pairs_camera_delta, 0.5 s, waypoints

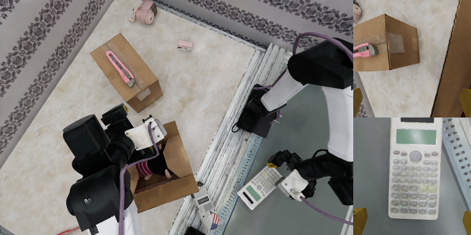R 359 202 656, -31 45 84, -64 -75 17, 92. L -113 25 513, 11 -40 91, 47 83 31, 92. Camera 767, -2 -21 -98

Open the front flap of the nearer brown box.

R: grip=+1 | L: position x=+42 y=+50 z=+0 rotation rx=-19.5 ry=+17.3 rz=-32.6 grip=+1
